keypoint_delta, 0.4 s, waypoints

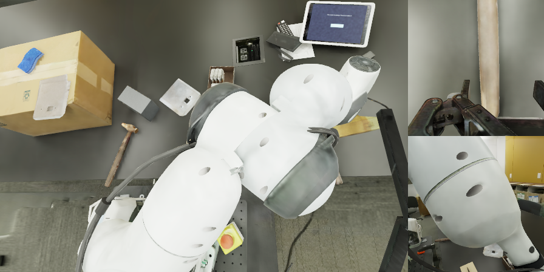R 286 877 248, -3 97 -22, -98 -7 -18, 77. Camera 954, -19 94 28, 98 20 0

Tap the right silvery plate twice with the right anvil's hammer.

R507540504490502511501499506
